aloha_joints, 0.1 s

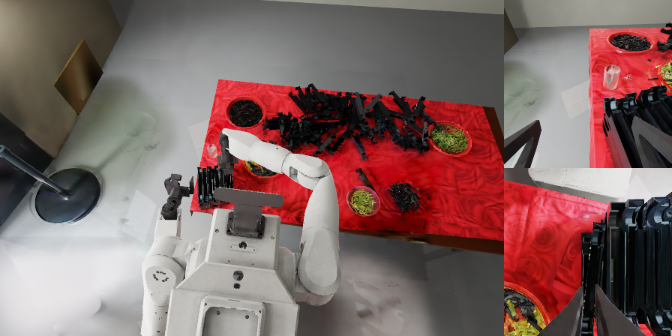R joints -74 -7 97 69 -7 40 91, 506 134 175, -40 -8 -91, -20 98 0, 12. L joints -32 9 15 -127 13 27 7, 440 346 207, 94 1 -34, 0 -100 -1, 89. Camera -115 -24 1482, 45 3 -89, 11 -99 2
[-0.555, 0.161, 0.266, -2.215, 0.220, 0.471, 0.119, 0.99, -1.287, -0.130, 1.699, 1.202, -0.114, 0.696, 1.581, 0.13]

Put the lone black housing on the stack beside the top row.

[-0.554, 0.166, 0.272, -2.212, 0.224, 0.476, 0.124, 0.99, -1.289, -0.132, 1.696, 1.203, -0.112, 0.696, 1.578, 0.15]
